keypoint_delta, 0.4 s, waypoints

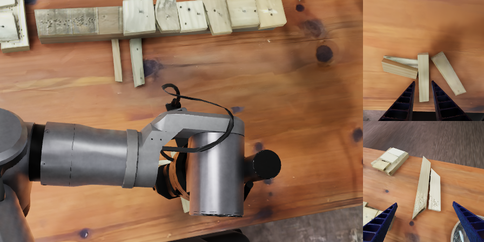R 422 656 418, -33 61 72, 91 -1 42, 103. L 140 826 19, 1 100 0, 97 0 26, 33. Camera 844, 16 98 15, 99 -16 0

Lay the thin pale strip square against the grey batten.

L500503501496500498504500501
